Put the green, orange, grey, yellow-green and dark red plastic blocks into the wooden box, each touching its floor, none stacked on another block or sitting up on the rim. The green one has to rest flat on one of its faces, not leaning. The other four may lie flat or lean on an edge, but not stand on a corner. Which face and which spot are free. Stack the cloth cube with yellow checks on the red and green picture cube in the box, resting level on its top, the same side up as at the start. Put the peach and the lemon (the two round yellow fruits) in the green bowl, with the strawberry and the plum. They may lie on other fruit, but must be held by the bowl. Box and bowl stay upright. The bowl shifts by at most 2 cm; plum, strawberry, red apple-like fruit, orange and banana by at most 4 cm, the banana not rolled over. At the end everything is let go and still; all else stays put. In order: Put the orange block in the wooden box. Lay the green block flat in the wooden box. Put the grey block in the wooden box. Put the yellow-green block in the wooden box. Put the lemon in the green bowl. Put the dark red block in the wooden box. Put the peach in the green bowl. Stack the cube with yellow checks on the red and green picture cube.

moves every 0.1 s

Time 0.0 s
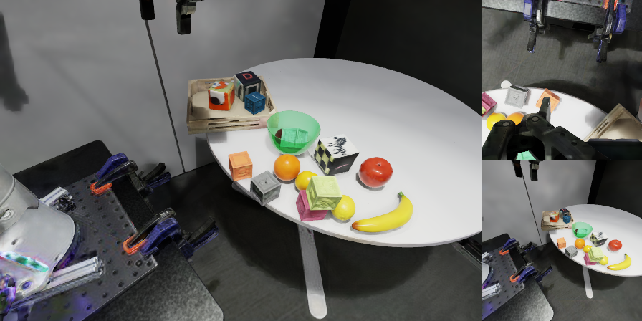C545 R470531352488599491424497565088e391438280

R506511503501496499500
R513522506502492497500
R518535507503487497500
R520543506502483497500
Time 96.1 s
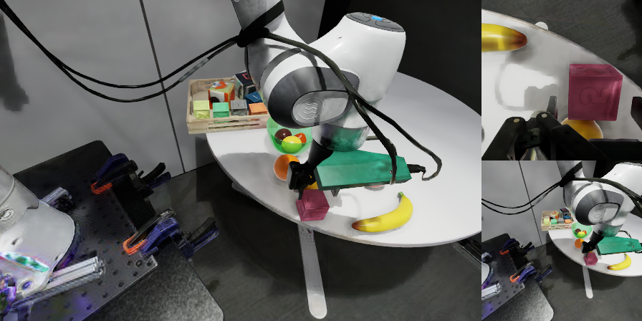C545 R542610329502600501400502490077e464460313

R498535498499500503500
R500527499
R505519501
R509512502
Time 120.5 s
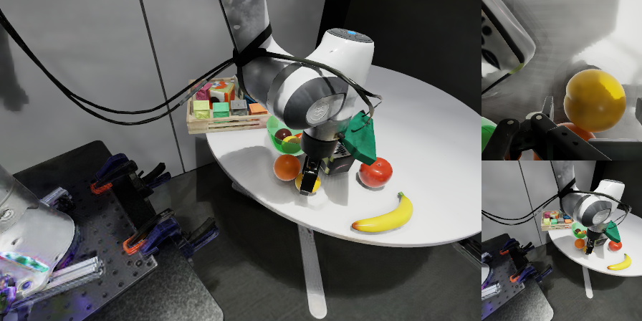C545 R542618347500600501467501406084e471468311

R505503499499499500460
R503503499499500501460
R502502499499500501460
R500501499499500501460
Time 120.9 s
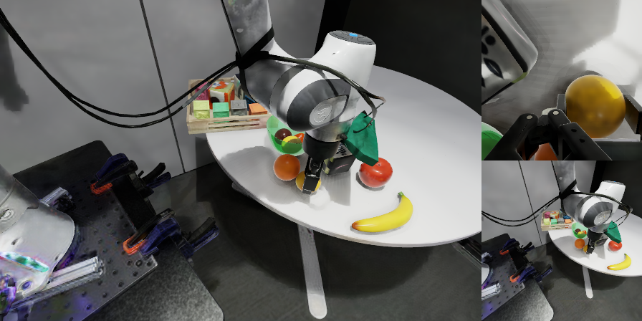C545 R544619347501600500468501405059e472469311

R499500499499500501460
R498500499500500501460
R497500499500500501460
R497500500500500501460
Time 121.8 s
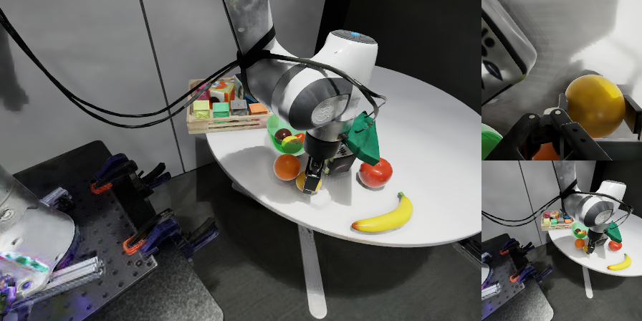C545 R544619346500600500468500405057e472469311

R494476496499500503490
R496457495
R501439497
R502434504
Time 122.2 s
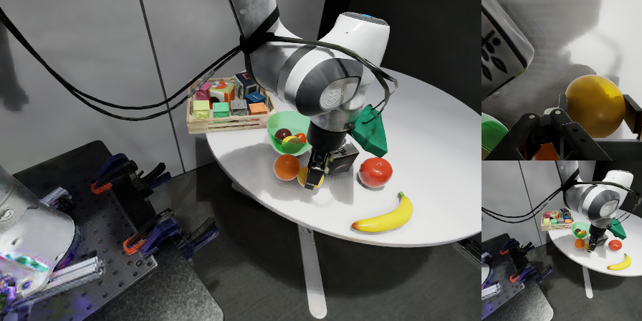C545 R544611345497600498467497406057e469465310

R500436510
R496451514501507500490
R493466516501514500490
R492478517501521500490
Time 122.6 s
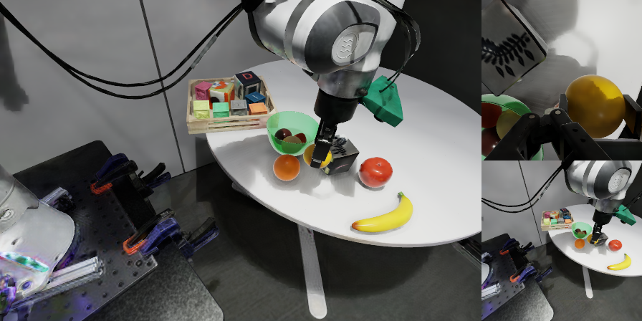C545 R544597349497600498460497408057e463459309

R493484519501525500490
R495487521500527499490
R498487521500528499490
R500488522499529498490
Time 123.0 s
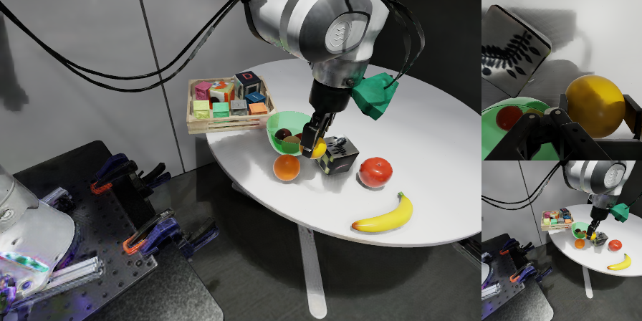C545 R542596355496600498438496421057e462458312

R501489522499529498490
R501490522499529499490
R501492522500529499490
R502494522500529499490
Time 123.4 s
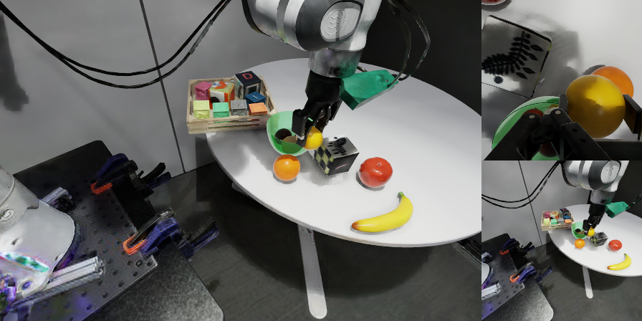C545 R541594361496600498419496442057e461458316

R503496522500529498490
R503497523500530498490
R503498524500530499490
R504498524500529499490
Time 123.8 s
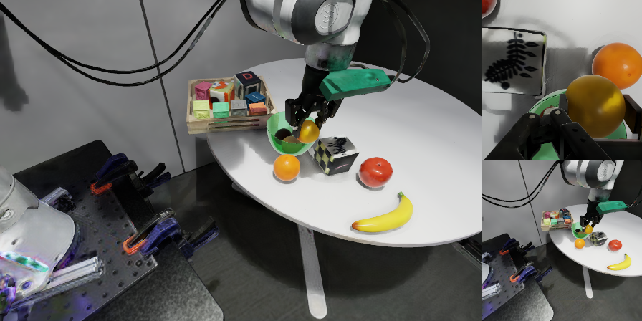C545 R541594367497600498406496467057e460459320

R504498524500529499490
R505499524500529499490
R505499524500529499490
R505499525500529499490
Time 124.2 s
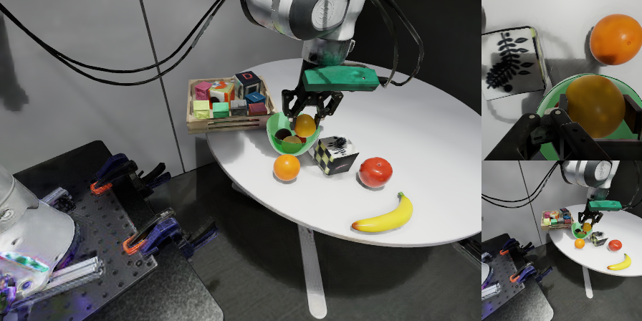C545 R540594373496600498400496495057e460461324

R505499525500529498490
R504499525500530498490
R504499524500530499490
R504500524500529499490
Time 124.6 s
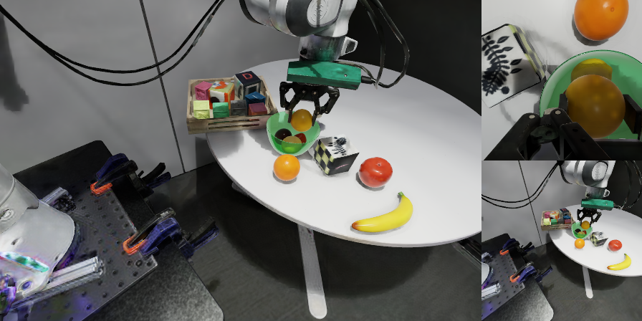C545 R540595380497600498403497523057e459462328

R505500524500529499490
R505501524499529499490
R505502524499529499490
R506504522500521498490
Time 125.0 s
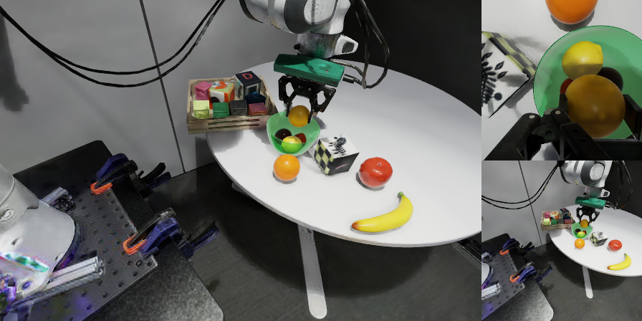C545 R540596386496600497413498548057e459465332

R508505520501513498490
R509505516502507498490
R510504514502504497490
R510503512502503497490
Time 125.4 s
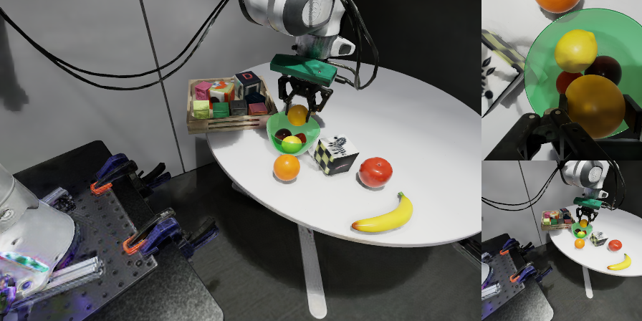C545 R540598390497600498416498554057e460467335

R510502513502503497490
R510502514503502496490
R510502513503502496490
R509501511502502497490
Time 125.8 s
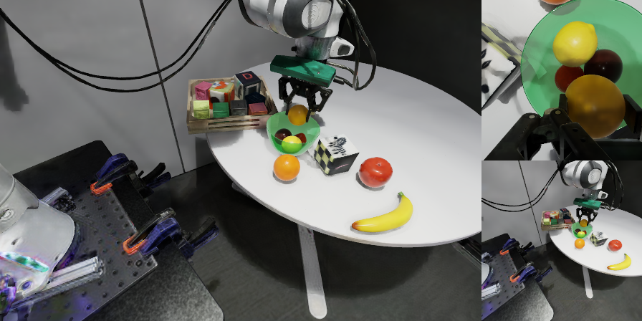C545 R541599392498600498416499554057e460469336

R508500509502502497490
R508498507502502497490
R507498506502502497490
R507497506502502497490
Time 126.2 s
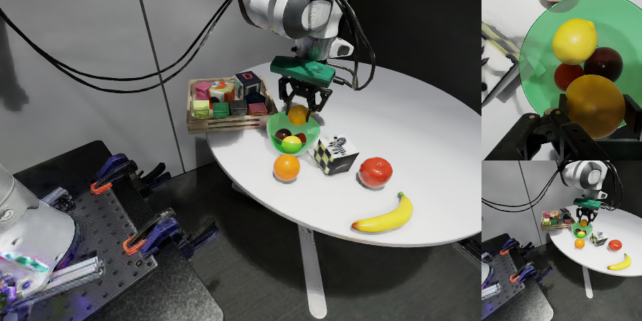C545 R541600392498600498416499554057e461469336

R507497506502502497490
R505498505502502498490
R503499503
R502500501
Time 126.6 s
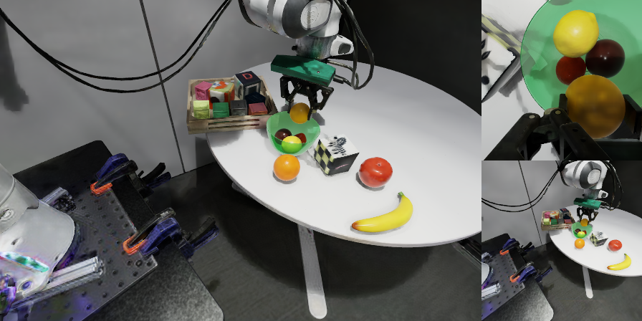C545 R542599394500600500417500555057e460469337

hold
hold
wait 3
R501501503501500499490
R502503505502500498490
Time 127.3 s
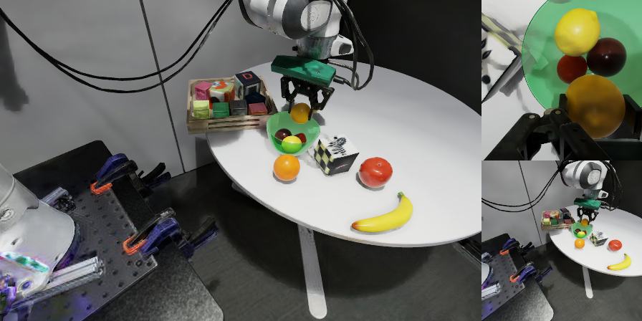C545 R543599394501600501417500556057e460470337

R502506506
R500510505501500498490
R498513503
R498515501
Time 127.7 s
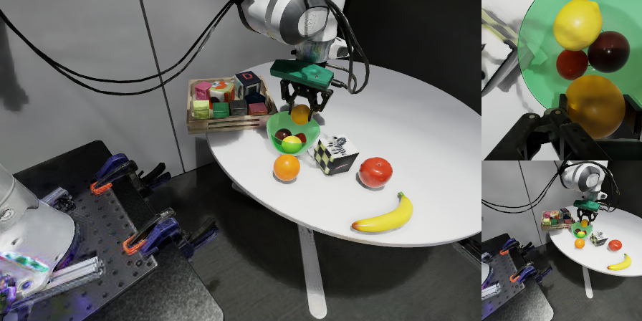C545 R544602395503600502417501556057e461471338

R498512499
R497510498499500501490
R496508497
R495506496499500502490
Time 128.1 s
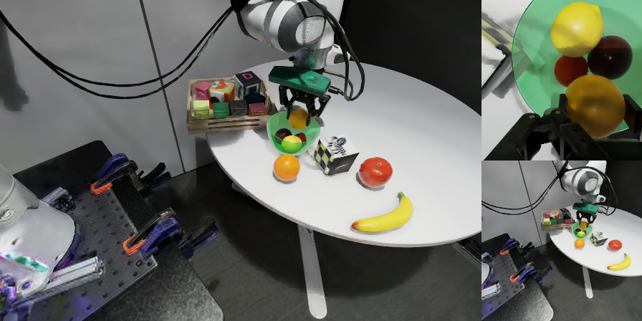C545 R543605395502600501417501556057e462473338

R495506496
R494507496498500502490
R495505496
R496503497
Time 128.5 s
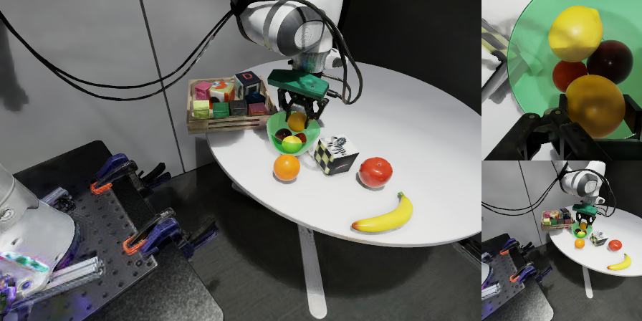C545 R542607394501600501417501556057e462473339

R497500498
R497499498
R497498498499500501514
R498498498499500501509
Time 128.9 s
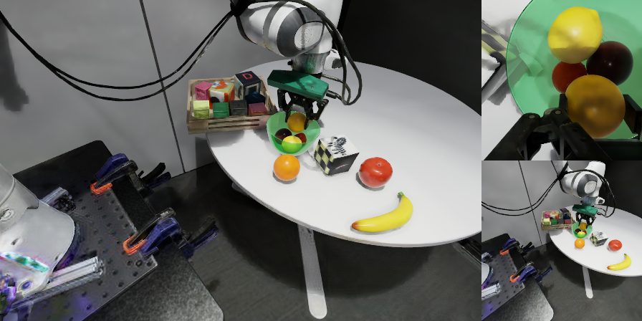C545 R542608394501600501417500556061e462473339

R498498498499500501509
R498498498
R498498498
R498498499
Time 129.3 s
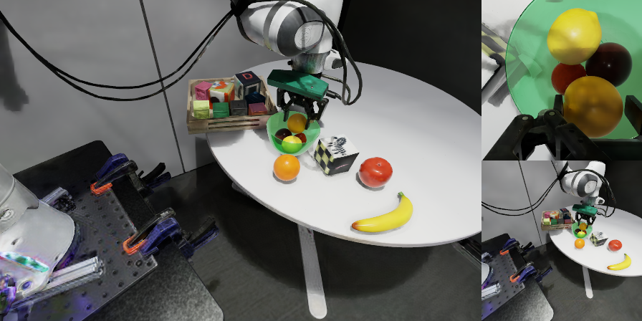C545 R541608394500600500417500556066e462473339

R499499499
hold
hold
hold
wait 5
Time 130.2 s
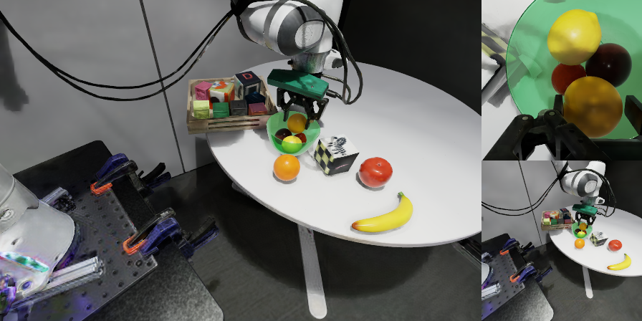C545 R541607394500600500417500556066e462473339

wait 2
R498489495499500502500
R496478491498500503500
R503471486499497503500
R510468482500495501500
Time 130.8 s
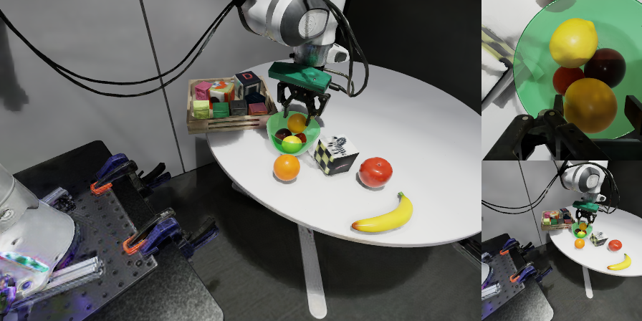C545 R541602392498600498417500556066e461471337

R515475478501487501500
R516484476501480501500
R516492476502475502500
R515497479502473502500
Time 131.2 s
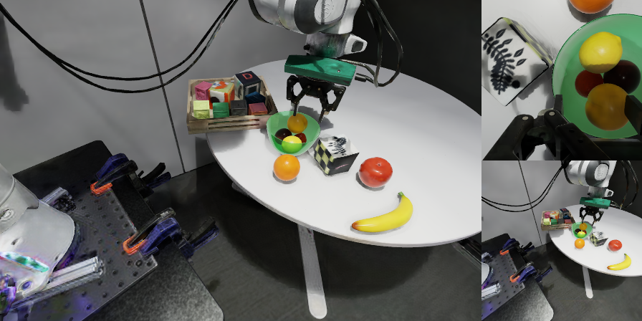C545 R547596385498600497409500541066e462468333

R516500481502472502505
R517500482502472502505
R518501484503471502507
R520502484503471501500
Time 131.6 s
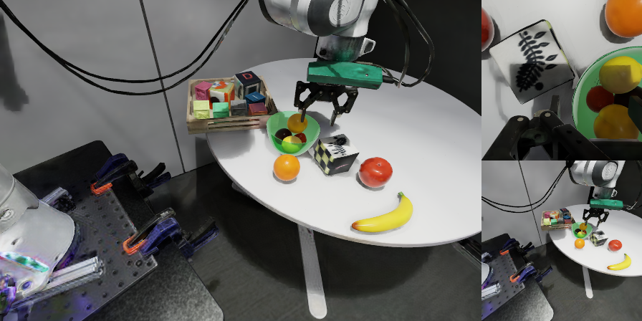C545 R551595378498600496401498516073e464468329

R521504484503471501505
R521507484503471501500
R522509485503471502506
R521511487503473502500
